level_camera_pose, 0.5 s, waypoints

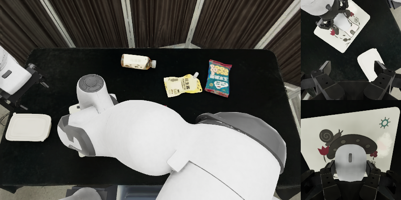R -250 767 209, -25 96 -7, 25 -1 -97, 58. L -376 538 229, -2 100 -3, -52 -3 -85, 85. Camera 845, 0 93 37, 100 0 0
R437692302475596493525499403058 L406635307498600497448497415085

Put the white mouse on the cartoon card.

R435701303476597496515500401018
